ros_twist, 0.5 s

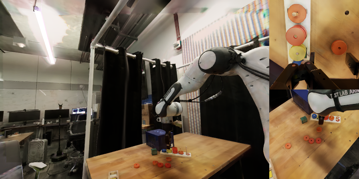R 583 -36 74, -1 1 -100, -69 72 1, 55. Camera -84 503 379, 90 -40 14, -40 -92 -5

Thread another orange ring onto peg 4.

twist: {linear: {x: -0.012, y: 0.031, z: -0.021}, angular: {x: 0.00, y: 0.00, z: 0.00}}
gripper: {position: 0.054}
